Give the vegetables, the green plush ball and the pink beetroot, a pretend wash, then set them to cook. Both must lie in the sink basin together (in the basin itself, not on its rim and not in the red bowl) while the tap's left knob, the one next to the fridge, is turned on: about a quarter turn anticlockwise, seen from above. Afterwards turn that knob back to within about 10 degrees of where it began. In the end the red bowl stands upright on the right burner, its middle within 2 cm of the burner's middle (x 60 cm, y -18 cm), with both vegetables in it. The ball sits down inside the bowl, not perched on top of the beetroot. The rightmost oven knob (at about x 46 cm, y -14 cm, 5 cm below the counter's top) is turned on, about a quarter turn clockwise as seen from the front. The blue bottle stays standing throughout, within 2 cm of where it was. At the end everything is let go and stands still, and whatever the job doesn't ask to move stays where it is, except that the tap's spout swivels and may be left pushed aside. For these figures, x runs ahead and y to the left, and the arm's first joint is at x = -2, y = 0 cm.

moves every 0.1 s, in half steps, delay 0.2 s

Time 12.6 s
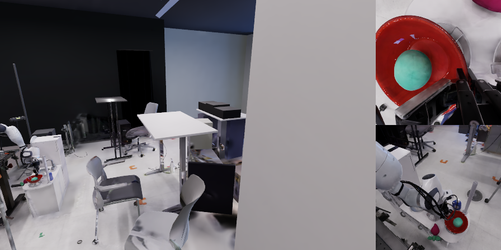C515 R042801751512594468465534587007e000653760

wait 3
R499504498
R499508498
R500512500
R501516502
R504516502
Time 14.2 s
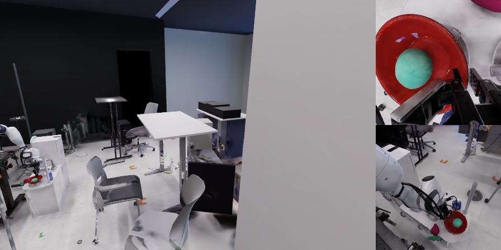C515 R041804752512594468465534587023e000655760

R503504498
R503504498
hold
hold
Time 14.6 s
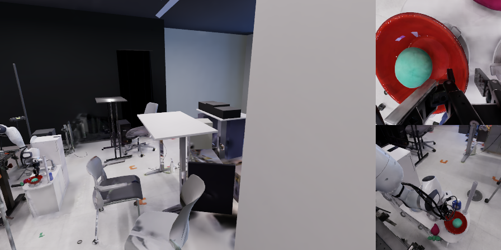C515 R042804752513594469465534587033e000655760

hold
hold
hold
R495490503
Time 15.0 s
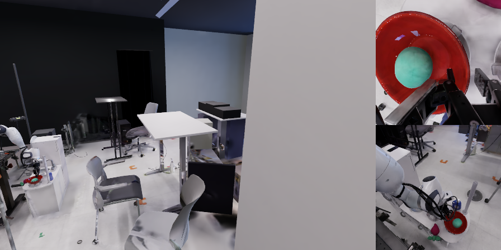C515 R042804752513594469465534587033e000656759

R494482506
R493468511
R491452515
R487438520500500500508
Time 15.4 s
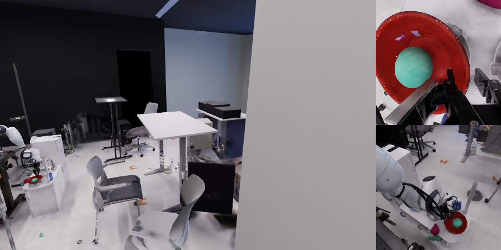C515 R043804752513594469465534587033e000656760

R478430521498500501508
R471424518497500502523
R466424514497502502518
R467438504497502502514
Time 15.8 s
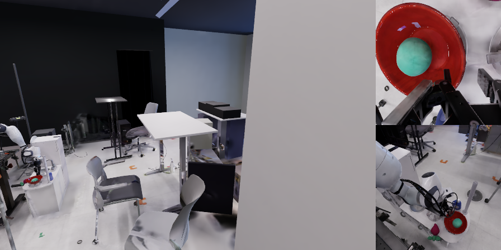C515 R044799755514594470465533588043e000652761

R471454495
R474468488
R477478486
R478482488
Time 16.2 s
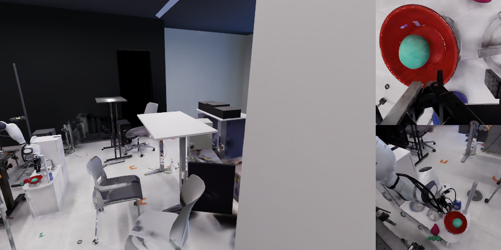C515 R043793758514594470465533588059e000646763

R482482490
R483482492
R487486494
R490494495
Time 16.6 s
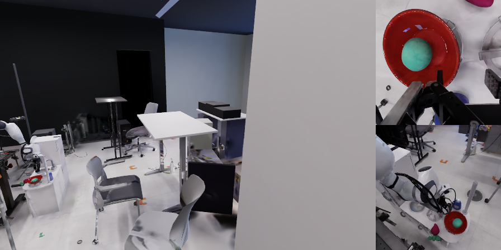C515 R042791757513594469465534588059e000644763

R495500496
R500504496
R503506498
R506504501
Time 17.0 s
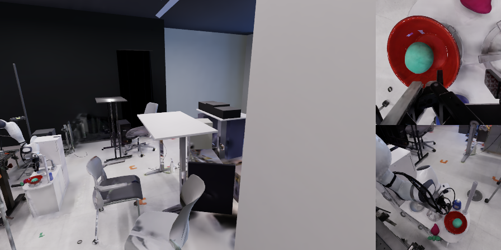C515 R040790757512594468466534587059e000641764

R506504501
R506504501
R506504501
R504504500
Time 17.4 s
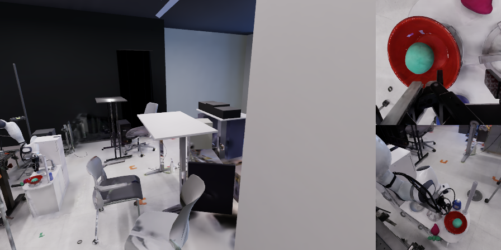C515 R040790756513594468466534587059e000641764

R504504500
R504504500
R502504499501498502500e502504496
R496506498502496503500e503502493
R490506495503490508500e505496492
R477506491506484513500e507490489
R465506489509480518500e508482486
R451506491514476522500e507474481
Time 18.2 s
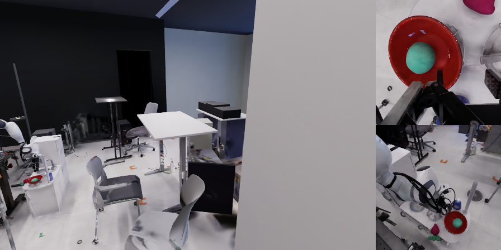C515 R040790755512594468463534586059e000641764

R441502490515472524500e508464479
R434494492516470525500e507454477
R429486493519468526500e506446475
R426480495521466525500e506440475
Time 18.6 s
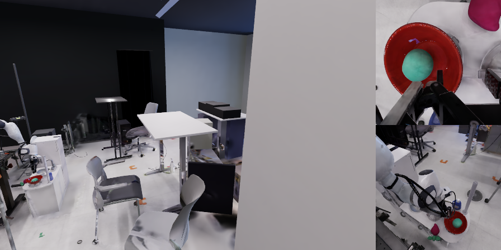C515 R035793752508596472450528582059e000640762

R426476495519464523500e504438473
R424476496520464520500e503438475
R427474497519466519500e503440475
R430474497520468516500e501444476
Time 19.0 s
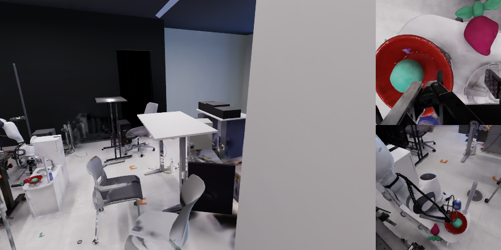C515 R027793749501598479434516573059e000636759

R435474499519472514500e499448477
R443474500515476512500e499452479
R452476502513480509500e498458482
R464478506510486505500e498464485
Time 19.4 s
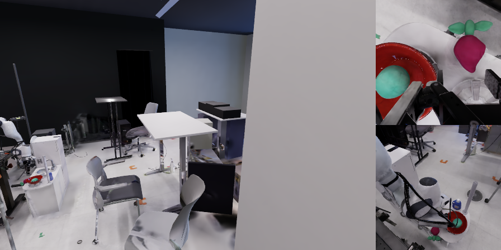C515 R019792747497599486423507563059e000632756

R473482510509492504500e498472489
R480484510507496503500
R483484511507498503500
R486486511507498503500
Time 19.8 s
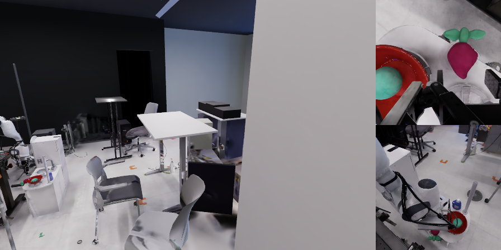C515 R016791746495599488418503558059e000629755

R486486511507498503500
R489488509
R493490504
R496494500
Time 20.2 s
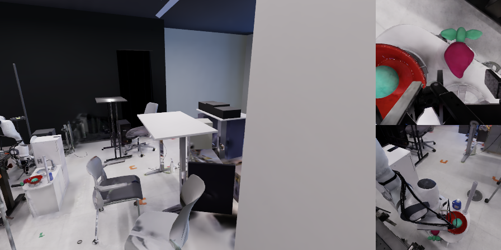C515 R014790747495599489418502557059e000628755

hold
hold
hold
R501504502
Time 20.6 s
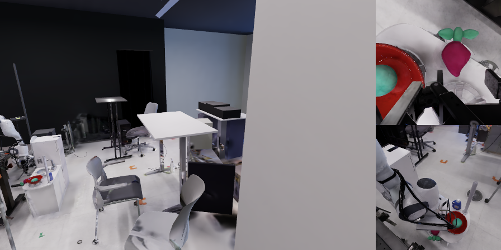C515 R014788748494599491418500557059e000626754

R503504501
R503504501
R503504501
R503504501
R503504501
R503504501
R502524499499502498519
R501544497499502498519
R501574497499502498515
R502596496499502498505
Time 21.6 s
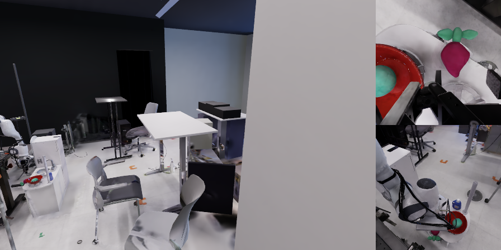C515 R013789748494599491418500557068e000627754

R507590496
R511592495
R513586499500504496500
R514578500501504494500
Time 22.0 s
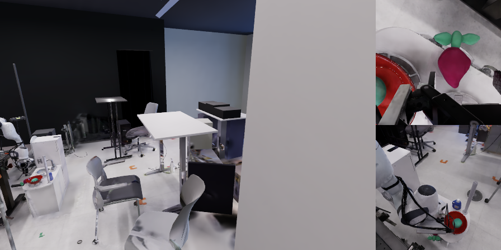C515 R011799747493599490417499556078e000635754

R514566500501504494500
R514556500501504494500
R514548500
R514542500
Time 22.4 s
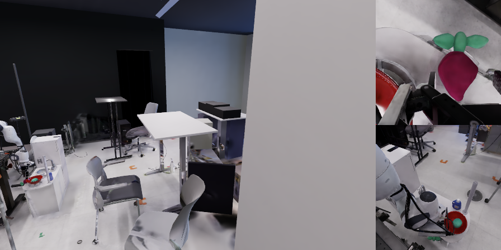C515 R011808746493599490418500557078e000644754

R513538501
R510530501
R510528501
R510528501
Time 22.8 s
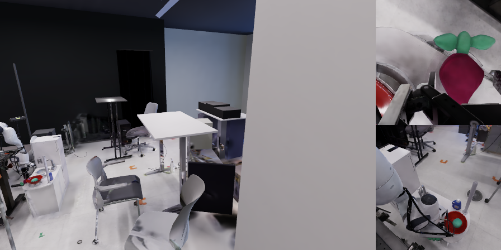C515 R011813746493599490418500557078e000649753

R509530499
R509528499
R509522499
R510518501
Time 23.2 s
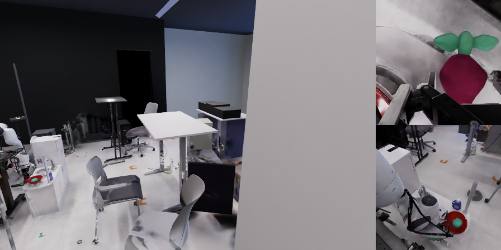C515 R011815746494599490418500557078e000651753

R508512502
R508510502
R508510502
R507510500
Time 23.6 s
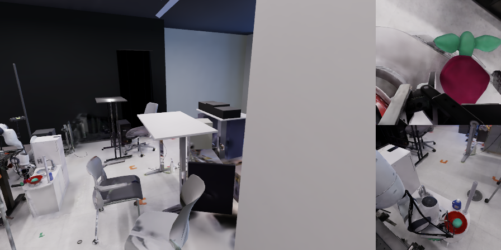C515 R011817746494599491418500557078e000653753

R504508500
R502506499
hold
hold
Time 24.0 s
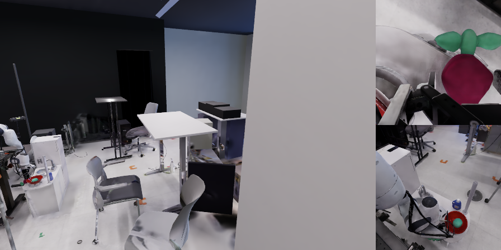C515 R012818746495599491419501558078e000654752

hold
hold
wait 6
R500496500499500503460
R500496500499500503460
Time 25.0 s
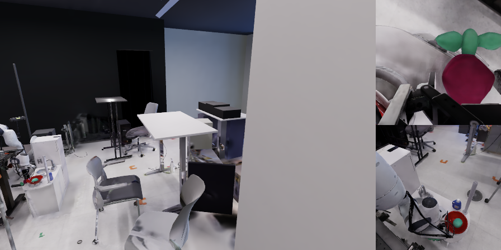C515 R012818746495599491419501558078e000654752

R500496500499500503460
R499498498499500503460
R497498499499500503460
R497498499499500503460
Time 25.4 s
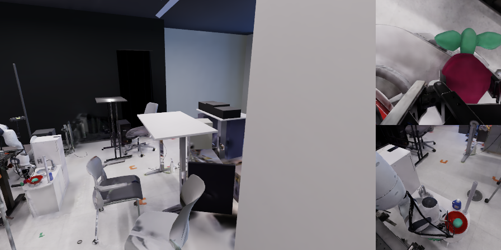C515 R012818746495599491419502558053e000654752

R499498498499500503460
R499498498500500500460
R501496497
R500498496
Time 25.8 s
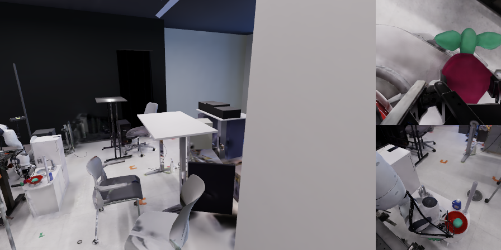C515 R012818746494599491419501558052e000654752

R500498496
R499498498
R498478501
R496458505
R494428509
R490406514
R484402527500494500490
R479406537501488502490
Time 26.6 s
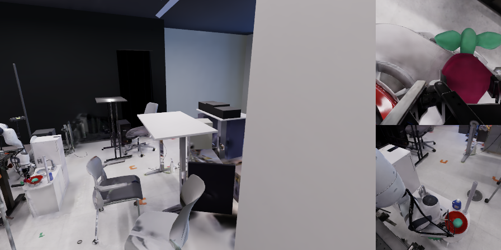C515 R013814747495599491419501559052e000650752

R471424554504472502490
R467442568507458503490
R466462581510450501490
R469476586512448500490
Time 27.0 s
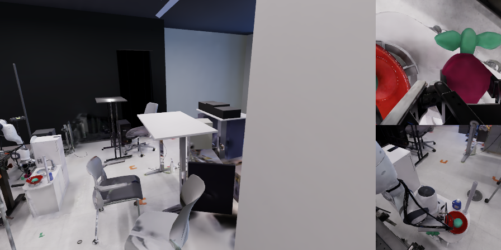C515 R013802753496600492415500553052e000639754

R475484587512446497490
R479488589512446497490
R482490592512448497490
R484490593512448497490
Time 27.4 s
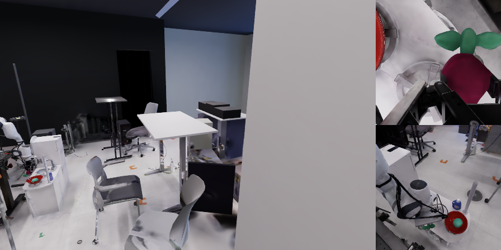C515 R010798766496600497405497530052e000634756

R488492574511460495490
R490496577511460495490
R490502582511458495490
R495504570508466495490
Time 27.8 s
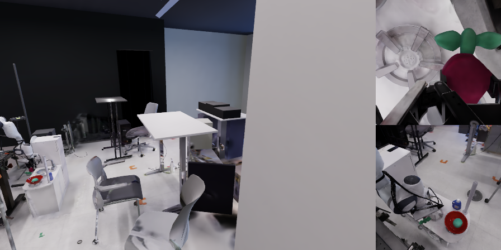C515 R007797778496600501400496507052e000633757

R495510579508464495490
R495516586509460492490
R496520576507464493490
R493528583507466493490
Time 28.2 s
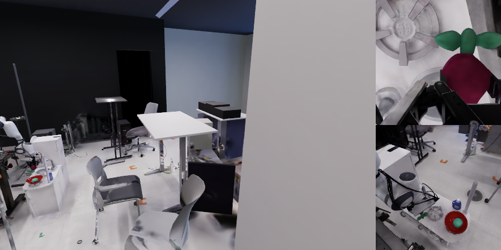C515 R005796789496600505401497488052e000633759

R492534588507466493490
R492538592507464493490
R494546599509462492490
R495554600509460492490
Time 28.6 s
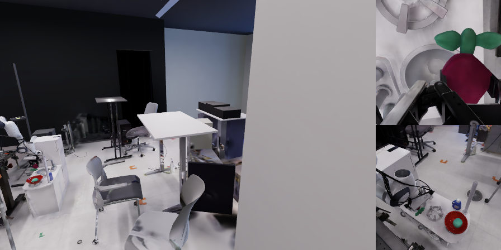C515 R003796800497600507404499471052e000635762

R500552583508468495490
R508570568507476496490
R516586559507482496490
R517582546505488497490
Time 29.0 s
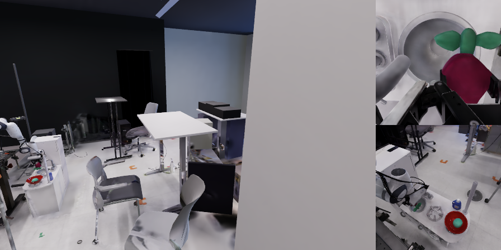C515 R001800812498599510410503456052e000642766

R516586540505490497490
R515582535505492497490
R513570532505492497490
R511564529503494498490
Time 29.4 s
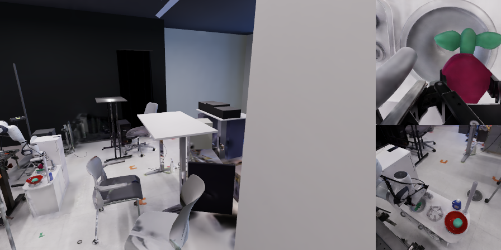C515 R002809817499599511413504451052e000652766

R509558525503496498490
R505552523
R504548521
R500538519
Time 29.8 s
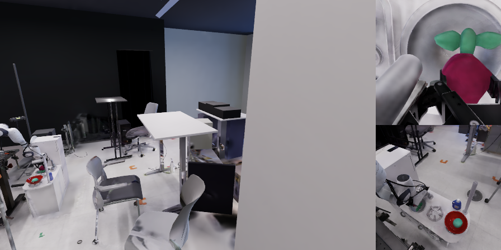C515 R004816819499599512414505450052e000660766

R499536517
R499534517
R499536517
R498538515
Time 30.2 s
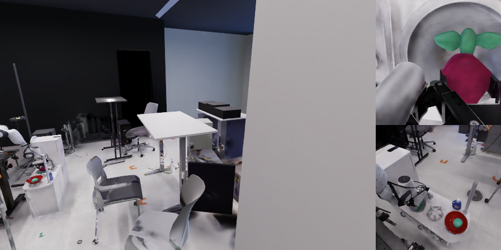C515 R005819820500599512414506450052e000665766

R498534515
R495530515
R495524515
R494520513
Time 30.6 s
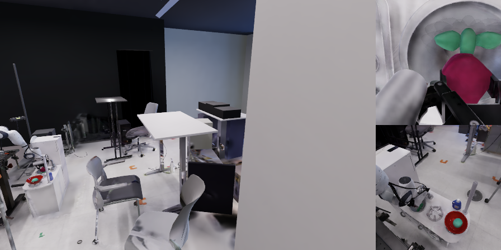C515 R005821820500599512414506450052e000668766

R494518513
R493516511
R494514509
R495512508
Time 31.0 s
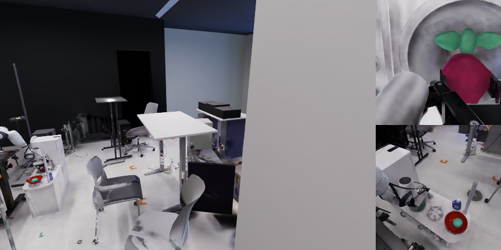C515 R005823821500599513414506449052e000669766

R498506504
hold
hold
hold
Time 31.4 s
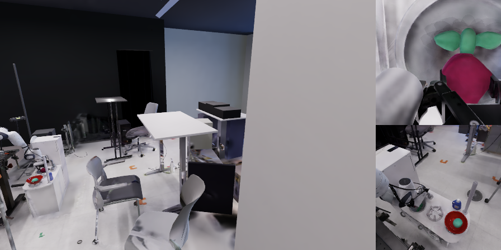C515 R004824822500599513415506448052e000671766

hold
hold
hold
R499498498500500500520
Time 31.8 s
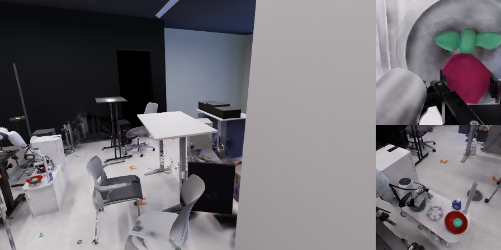C515 R005824822500599513415507448052e000672766

R499498498500500500520
R499498498500500500520
R499498498500500500513
hold
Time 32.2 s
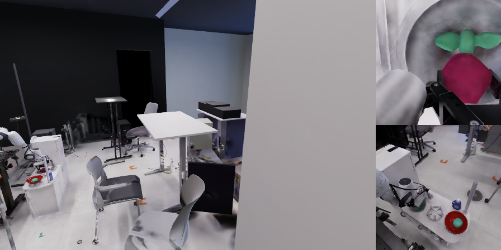C515 R005824822500599513414507449064e000672766

hold
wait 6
R495478496
R491460494
R489426486
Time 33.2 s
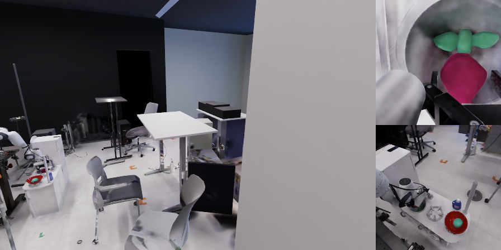C515 R004824822500599513414507449072e000671766

R485400476
R481378455
R476366437
R473362420
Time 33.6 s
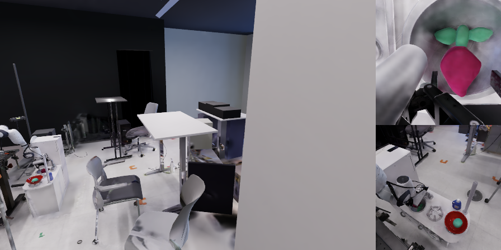C515 R004816822501599514415508448072e000662767

R472362411
R485388405495510503500
R497412405495520503500
R505440419494524502500
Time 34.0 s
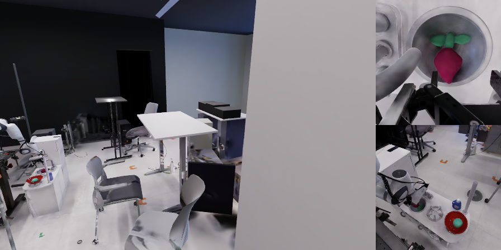C515 R003799812501599513414507449072e000642763

R520460419493530500500
R530474420492534498500
R535480425493534497500
R542482424493536497500
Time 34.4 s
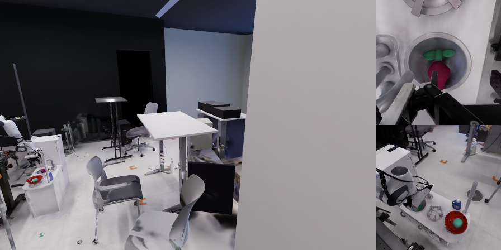C515 R004790799500599510409504459072e000630759

R545482422493538497500
R544482427493536497500
R545480426493536497505
R547480425492538498505
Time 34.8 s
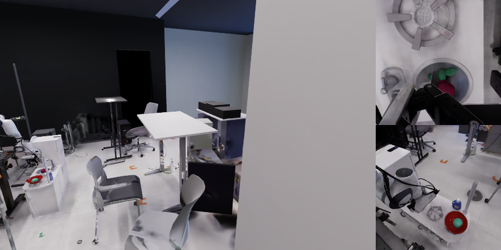C515 R009788787502600506403503474072e000627756

R545480429493536500500
R547482428493536500500
R550482426493538500500
R550484430493536500500
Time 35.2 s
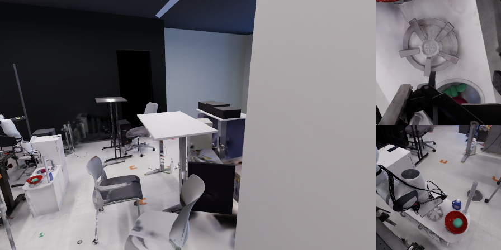C515 R015786775504600502401504491077e000625754

R556486431494532502500
R565490435494528502500
R568492440496524500500
R577496442496522500500
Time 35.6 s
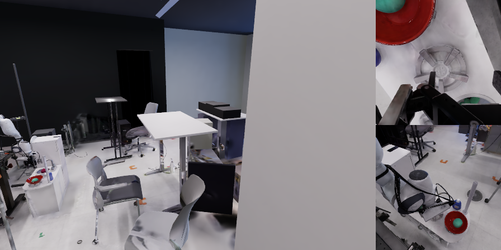C515 R021784763504600498400504506077e000624751

R581500441497520499500
R585506444497520499500
R588512441497518499500
R588516444497518499500
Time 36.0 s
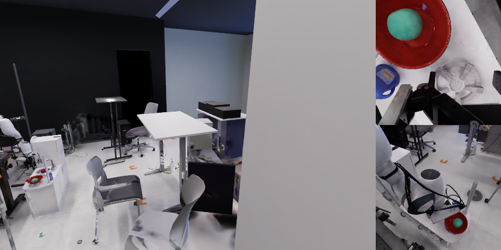C515 R029781752504600496401504516077e000624748

R582520450497516499500
R572520461497514499500
R564520471497512499500
R557520478497510499500
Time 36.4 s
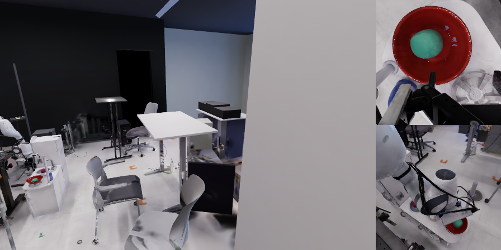C515 R038781742503600494403504523077e000627743

R552518481497510499500
R547516484497508499500
R544516487497508499500
R540514489497508499500
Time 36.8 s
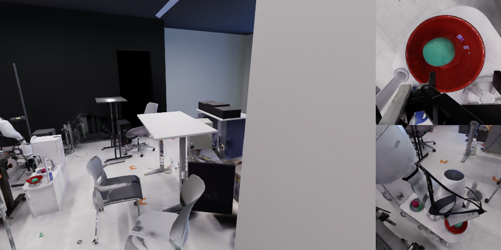C515 R043781738502600494404504527077e000630741

R539514490497508499500
R537514488497506499500
R536514489499506498500
R532514494
